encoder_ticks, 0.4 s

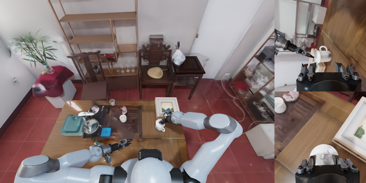R joints -109 -56 49 108 122 -17 -3, 509 -171 143, 36 28 -89, 60 -80 -1, 45. L joints 64 21 17 -137 31 -8 -26, 287 112 215, 42 -81 -41, -25 33 -91, 51. Camera -55 37 1254, 65 2 -76, 1 -100 -2
809,1412,2609,3278,3435,1856,2018,45,2772,2286,2241,484,2397,1958,1753,51

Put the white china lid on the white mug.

908,1434,2595,3306,3447,1793,1990,46,2772,2286,2241,484,2397,1958,1753,52
